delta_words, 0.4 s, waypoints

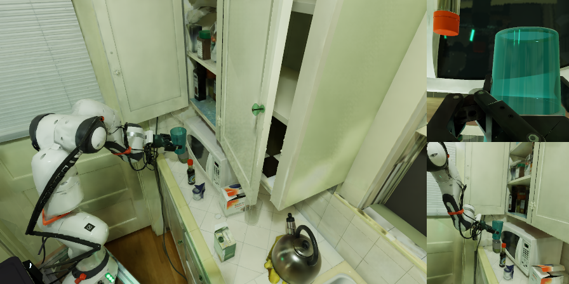R -187 775 1043, 86 36 35, -38 2 92, 74. Camera 1006, 0 59 81, 100 -1 0

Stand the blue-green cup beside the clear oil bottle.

R left 6 down 120 away 12 tipaway 1 cw 7 tipright 1 close 39
